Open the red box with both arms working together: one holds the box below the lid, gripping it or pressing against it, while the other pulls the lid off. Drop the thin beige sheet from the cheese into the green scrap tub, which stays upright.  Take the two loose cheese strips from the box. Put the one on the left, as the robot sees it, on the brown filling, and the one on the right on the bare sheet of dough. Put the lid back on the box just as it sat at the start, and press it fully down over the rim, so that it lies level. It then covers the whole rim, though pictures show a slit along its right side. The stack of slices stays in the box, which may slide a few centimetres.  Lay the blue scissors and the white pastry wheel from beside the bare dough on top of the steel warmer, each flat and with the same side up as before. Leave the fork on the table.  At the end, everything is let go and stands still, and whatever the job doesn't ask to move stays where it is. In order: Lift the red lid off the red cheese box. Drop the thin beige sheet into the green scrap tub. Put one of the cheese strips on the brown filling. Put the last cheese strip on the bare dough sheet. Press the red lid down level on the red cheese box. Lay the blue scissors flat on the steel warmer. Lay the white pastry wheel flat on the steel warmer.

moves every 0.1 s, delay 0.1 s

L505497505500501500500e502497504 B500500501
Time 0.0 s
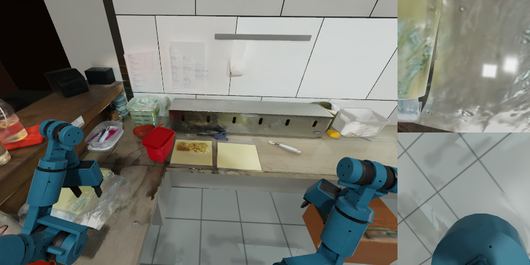C536 R609647336499596529574520436072e582639290 L398646353500600498600500501072e395626307 E500536

L517493515499505498500e507489512
L533483529500510497500e514476523
L546472539500514497500e521464532
L555463542500517498500e525452536
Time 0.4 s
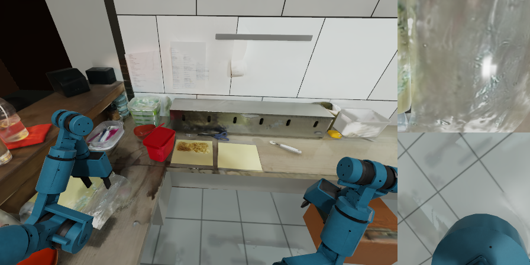C536 R608647336499596529574520436072e582638290 L409640362502600498599498490072e400618314 E500536

L560455541501518498500e528444536
L560450536501517499500e530438532
L556450528500515501500e529436526
L550452521501513502500e527438519
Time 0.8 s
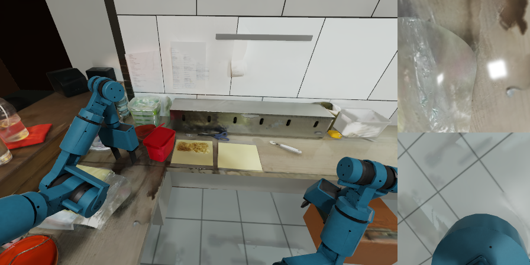C536 R609647336499596529574520436072e582638290 L434620379503600499593497464072e412595328 E500536

L540458514501510502500e523447512
L529469508501507502500e517459506
L516483503500504501500e510477503
L506496500e504492501
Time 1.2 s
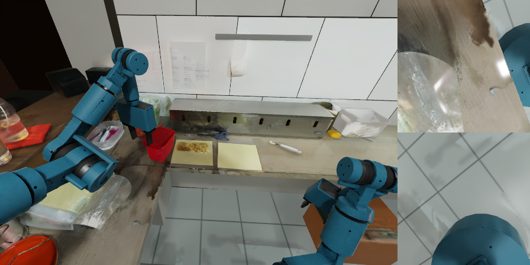C536 R609647336499596529574520436072e582638290 L450603385499600501587501451072e420574333 E500536

L502502500
L500503499
L500503499
L501504499
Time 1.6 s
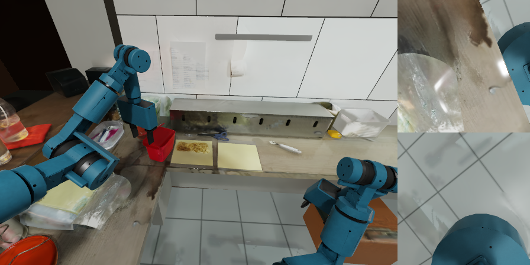C536 R609647336499596529574520436072e582638290 L450602385499600501587501450072e421572334 E500536

L501504499
L500502499
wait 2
B504498502
B509496503
B513493505
B516492505
B517491505
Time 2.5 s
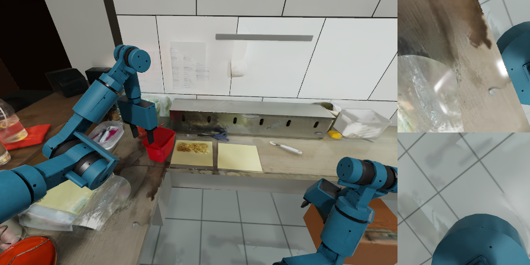C536 R606648335499596529575520437072e580640288 L448604383499600501587501451072e419573331 E500536

B518491506
B518491506
B518491506
B518490506
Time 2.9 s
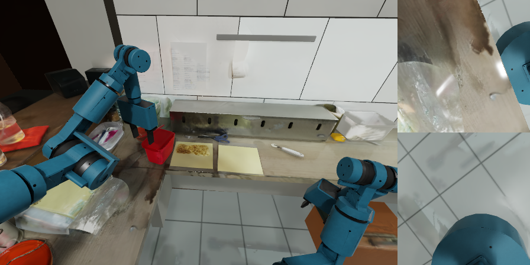C535 R603648330499596529575520437072e577640284 L445604378499600501587501451072e416573326 E500536

B517490506
B517490506
B517491506
B517491506
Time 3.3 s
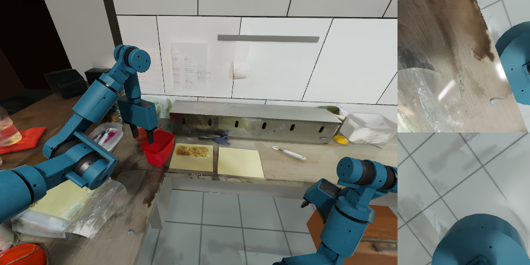C536 R610647333499596529574520436072e583639287 L452603383499600501586501450072e422572331 E500536

B518491506
B518491506
B518491506
B517491506
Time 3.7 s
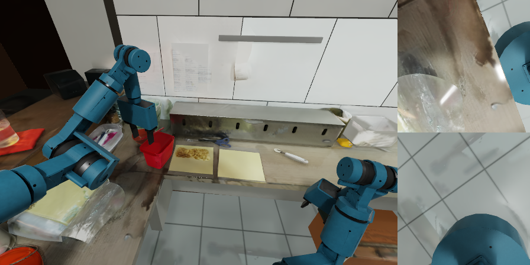C536 R608648336499596529574520436072e581640289 L450604385499600501586501450072e421573334 E500536

B517491506
B517491506
B517490506
B518490505
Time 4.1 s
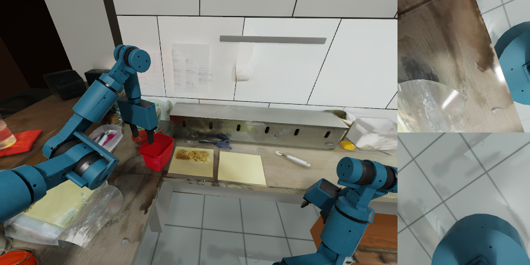C535 R605648334499596529574520436072e578640288 L447604384499600501587501450072e417574332 E500536

B518490505
B518491506
B518491506
B517491506
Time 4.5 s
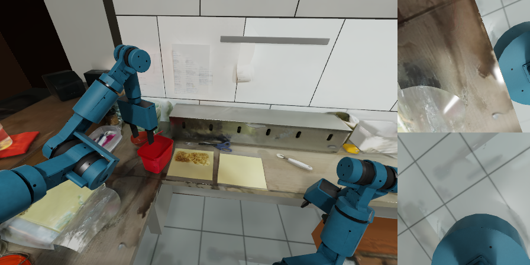C535 R605648336499596529574520436072e578640290 L447604387499600501586501449072e417574335 E500536

B517491506
B517491506
B517491506
B517490506
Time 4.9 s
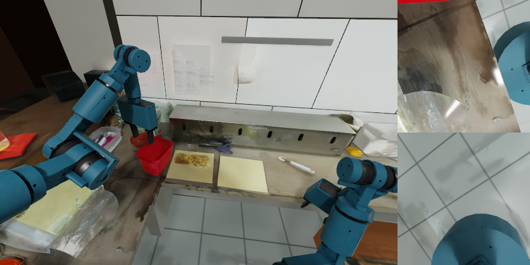C536 R603649333499596529574520436072e576641286 L445605383499600501586501449072e416574331 E500536

B517490506
B518490506
B518491506
B518491506
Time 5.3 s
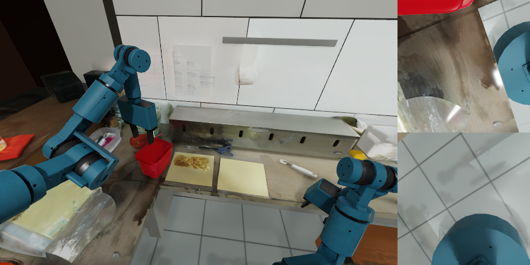C536 R606649334499596529574520436072e580641287 L448605383499600501587501450072e419574331 E500536

B517491505
B517491505
B517490506
B517490506
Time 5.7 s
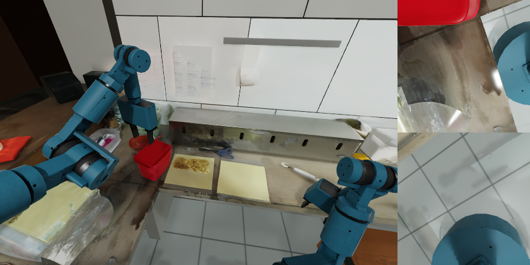C536 R603648334499596529574520436072e577640287 L446604384499600501586501450072e416573332 E500536

B518490506
B518491506
B518491506
B517491506
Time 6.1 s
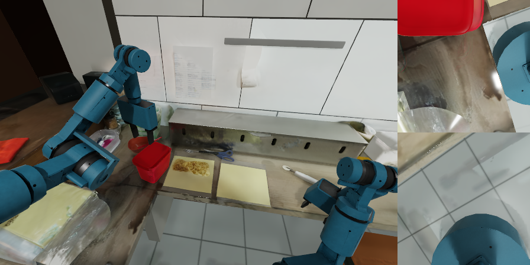C536 R605647334499596529574520436072e578639288 L447603384499600501586501449072e418572333 E500536

B517491506
B517491506
B517490506
B518490506
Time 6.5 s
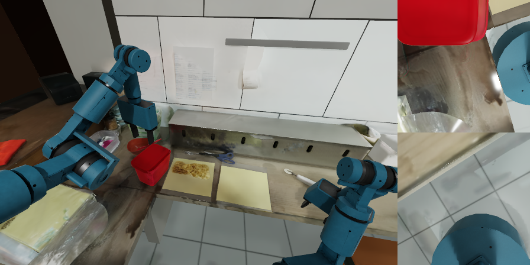C536 R604650334499596529574520436072e577642288 L446606384499600501586501450072e417575332 E500536

B518490506
B518491506
B517491506
B517491506
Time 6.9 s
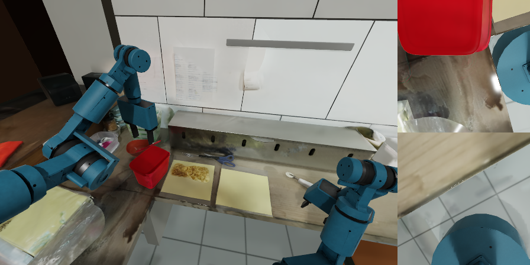C535 R603649336499596529575520436072e577641290 L445605385499600501587501450072e416575333 E500536

B517490506
B517490506
B517490505
B517491505
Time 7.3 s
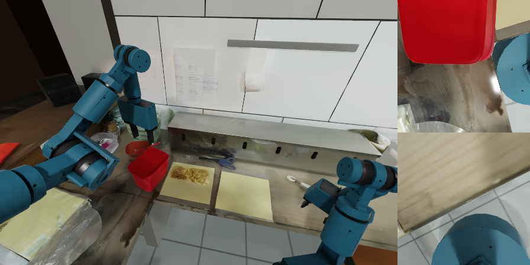C536 R606649334499596529574520436072e579641288 L448605383499600501587501450072e418574332 E500536

B517491506
B518491506
B518491506
B518490506
